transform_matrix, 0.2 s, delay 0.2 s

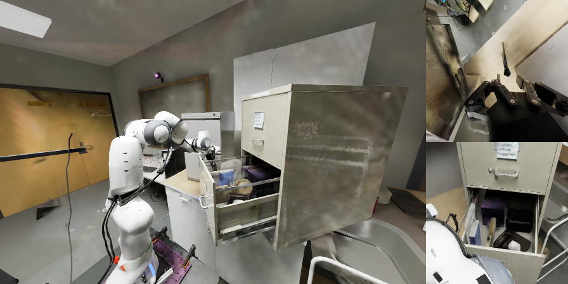R 624 -25 219, 18 -16 -97, 67 74 0, 45. Camera -182 -539 686, 82 53 -23, 53 -84 -4
matrix: -0.719 0.672 0.176 0.624 0.653 0.741 -0.158 -0.025 -0.236 0.002 -0.972 0.219; gripper: 0.045

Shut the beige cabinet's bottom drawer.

matrix: -0.724 0.667 0.176 0.594 0.649 0.745 -0.156 -0.011 -0.235 0.001 -0.972 0.315; gripper: 0.006
